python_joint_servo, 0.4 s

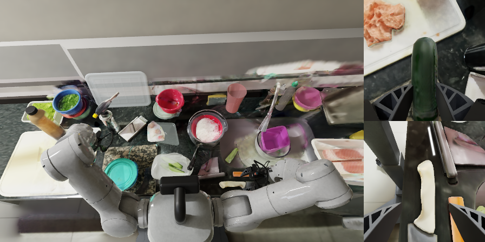R joints -100 48 36 -121 43 -42 28, 171 -340 75, 2 58 -82, 100 -2 1, 63. L joints 114 70 -61 -109 148 20 15, 372 460 134, 24 14 -96, 89 -42 16, 33. Camera -86 -5 1136, 52 -1 -85, -2 -100 0
right.servo_j([-1.741, 0.845, 0.620, -2.104, 0.759, -0.730, 0.497])
right.gripper.move(0.063)
left.servo_j([1.985, 1.229, -1.057, -1.898, 2.578, 0.347, 0.256])
left.gripper.move(0.033)

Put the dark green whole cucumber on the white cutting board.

right.gripper.move(0.064)
left.servo_j([1.939, 0.876, -0.668, -1.789, 2.618, 0.233, 0.070])
left.gripper.move(0.000)
